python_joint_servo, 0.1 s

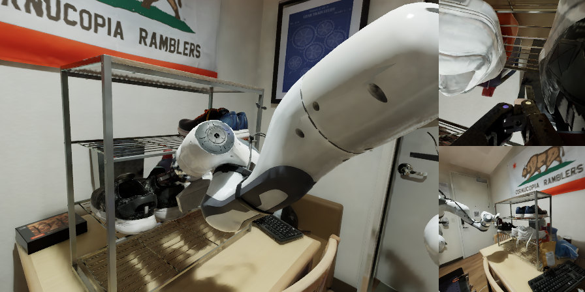R joints -94 -43 98 -128 -7 181 43, 703 67 319, 77 -38 -51, 31 92 -22, 29. Camera 191 497 541, 62 -77 -16, -77 -63 6
arm.servo_j([-1.645, -0.750, 1.713, -2.232, -0.130, 3.161, 0.757])
arm.gripper.move(0.029)

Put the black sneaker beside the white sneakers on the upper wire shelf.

arm.servo_j([-1.666, -0.743, 1.729, -2.221, -0.146, 3.196, 0.754])
arm.gripper.move(0.028)
